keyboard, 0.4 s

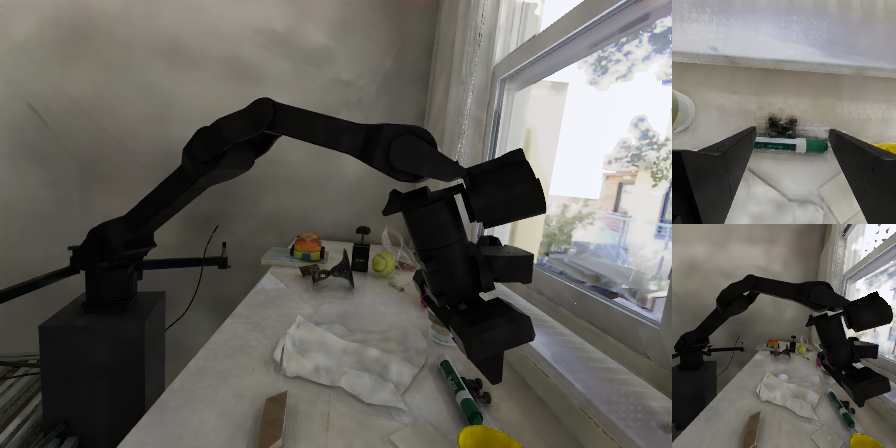R 179 190 356, 43 90 1, 1 1 -100, 69. Camera 248, 1 14 99, 100 -8 0

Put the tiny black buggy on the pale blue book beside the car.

> d2 f18 i1
